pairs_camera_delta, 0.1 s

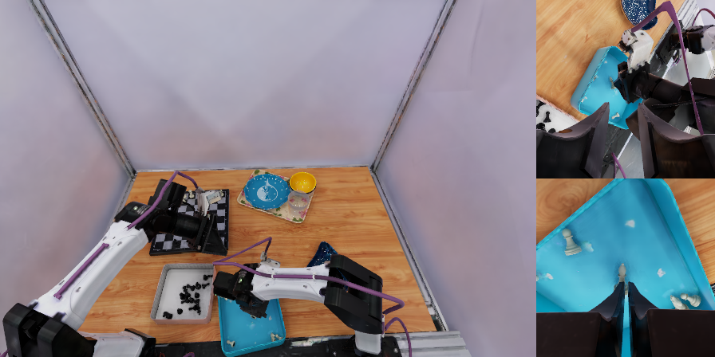R -34 401 782, 12 47 88, 93 27 -27, 4. L -129 190 696, 79 33 51, 54 0 -84, 32. Camera 886, 1 -67 -74

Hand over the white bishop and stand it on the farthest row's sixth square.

R: position x=-4 y=-1 z=+6 rotation rx=-0.3 ry=-0.8 rz=+1.1 grip=+1 | L: position x=+0 y=+0 z=+0 rotation rx=-0.1 ry=+0.1 rz=+0.0 grip=-1
